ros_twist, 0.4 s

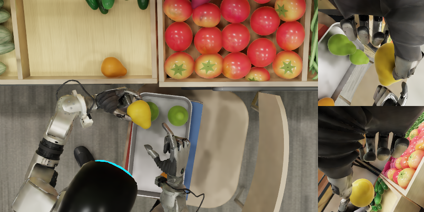R 180 -25 385, 31 94 -13, -91 25 -34, 63, tips -14 -71 143, -14 -152 137, 5 -90 99, 16 -92 90, 31 -98 80. L 212 55 367, -21 -97 10, 69 -22 -69, 52, tips -20 75 139, -19 142 134, -3 95 93, 11 99 86, 25 101 78. Camera 359 -71 1457, -10 7 -99, 39 -92 -10

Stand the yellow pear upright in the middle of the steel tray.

right_twist: {linear: {x: -0.002, y: -0.004, z: 0.004}, angular: {x: 0.08, y: -0.03, z: -0.04}}
right_gripper: {position: 0.066}
right_thumb: {thumb_x: 0.000, thumb_y: 0.000, thumb_z: 0.000}
right_index: {index_x: 0.000, index_y: 0.000, index_z: 0.000}
right_middle: {middle_x: 0.000, middle_y: 0.000, middle_z: 0.000}
right_ring: {ring_x: 0.000, ring_y: 0.000, ring_z: 0.000}
right_little: {little_x: 0.000, little_y: 0.000, little_z: 0.000}
left_twist: {linear: {x: -0.003, y: -0.011, z: 0.010}, angular: {x: -0.17, y: 0.06, z: 0.05}}
left_gripper: {position: 0.046}
left_thumb: {thumb_x: 0.000, thumb_y: 0.000, thumb_z: 0.000}
left_index: {index_x: 0.000, index_y: 0.000, index_z: 0.000}
left_middle: {middle_x: 0.000, middle_y: 0.000, middle_z: 0.000}
left_ring: {ring_x: 0.000, ring_y: 0.000, ring_z: 0.000}
left_little: {little_x: 0.000, little_y: 0.000, little_z: 0.000}
